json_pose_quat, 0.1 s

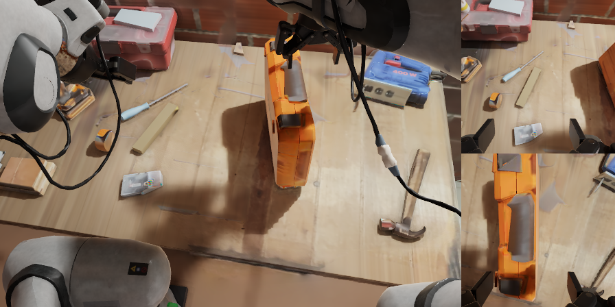R 459 -45 352, 1 1 -100, 20 -98 -1, 89. L 350 343 393, 48 0 -87, 3 -100 1, 90. Camera -107 -6 915, 51 14 -85, 15 -99 -8
{"right": {"position": [0.459, -0.045, 0.352], "rotation": [0.004, -0.995, -0.102, -0.005], "gripper": 0.089}, "left": {"position": [0.350, 0.343, 0.393], "rotation": [0.002, 0.968, 0.017, 0.250], "gripper": 0.090}}

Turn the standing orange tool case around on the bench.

{"right": {"position": [0.466, -0.025, 0.351], "rotation": [-0.001, -0.995, -0.098, 0.000], "gripper": 0.090}}
